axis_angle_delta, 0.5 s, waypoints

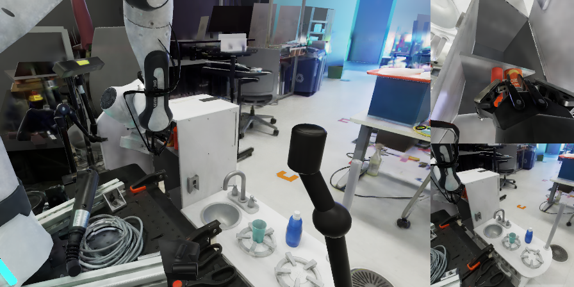R 489 441 256, 63 37 -68, -51 86 -1, 25. Camera 126 -460 677, 51 75 -42, 83 -56 0

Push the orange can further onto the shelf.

position: 0.5 1.2 -1.8; rotation: -0.04 0.51 0.86 2.1
